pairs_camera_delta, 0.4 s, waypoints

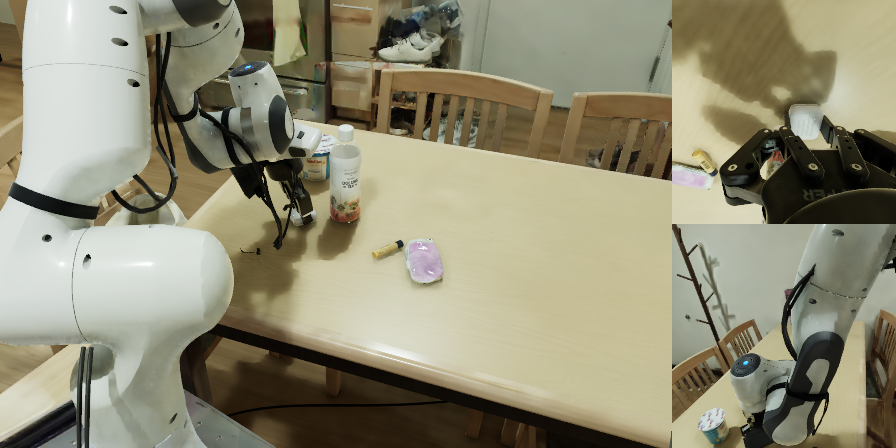R -71 -24 1252, 23 72 66, -44 -53 73, 44. Camera 732, 0 -81 -58

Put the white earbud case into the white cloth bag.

position x=-61 y=-44 z=-24 rotation rx=-0.2 ry=-0.5 rz=-0.1 grip=-40
